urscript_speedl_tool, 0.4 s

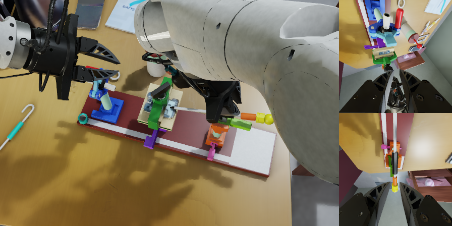R 135 632 296, 48 87 -11, 23 0 97, 22. L -107 590 358, 77 62 15, 10 -35 93, 23. Camera 834, 0 91 41, 100 0 0

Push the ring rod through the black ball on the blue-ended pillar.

speedl(in_tool([0.002, -0.001, 0.000, 0.00, 0.00, 0.00]), a=5) # right
rq_move(193) # right
speedl(in_tool([0.098, 0.058, -0.001, 0.13, 0.27, 0.04]), a=5) # left
rq_move(193) # left
